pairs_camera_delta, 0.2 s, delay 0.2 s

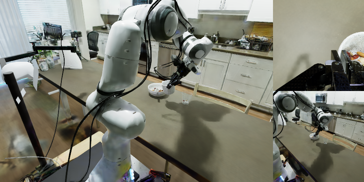R 208 -30 1000, -55 70 45, 5 -51 86, 8. Camera 640, 0 -88 -48

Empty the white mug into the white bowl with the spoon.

position x=+34 y=-35 z=+54 rotation rx=-3.0 ry=+3.0 rz=-6.1 grip=-8
